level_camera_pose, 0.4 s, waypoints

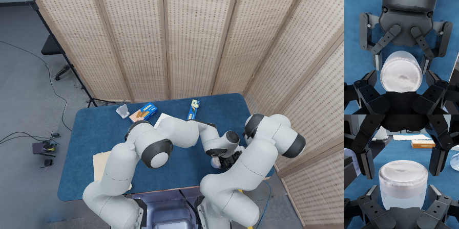R 292 1141 385, -94 28 -18, -19 0 98, 85. L 291 1101 384, 0 100 -1, 28 0 -96, 85. Camera 1163, -1 83 56, 100 1 0
R573785346406528482481500598085 L573775346500600499528500404085

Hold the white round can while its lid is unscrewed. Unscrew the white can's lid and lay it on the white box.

R573785346406527482481500598081 L573775346500600500527500404085
